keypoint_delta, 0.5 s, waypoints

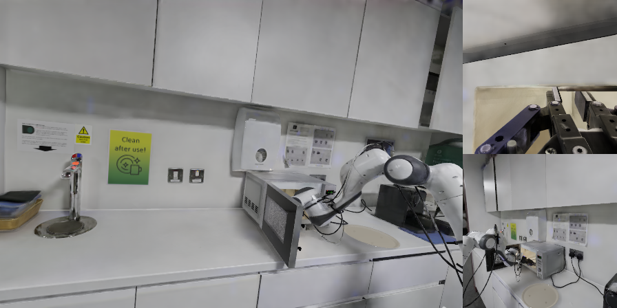R 399 436 1262, 26 42 87, -96 0 28, 23. Camera 491, 1 10 99, 99 -11 0

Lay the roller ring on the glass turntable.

R504488492477501505520501493
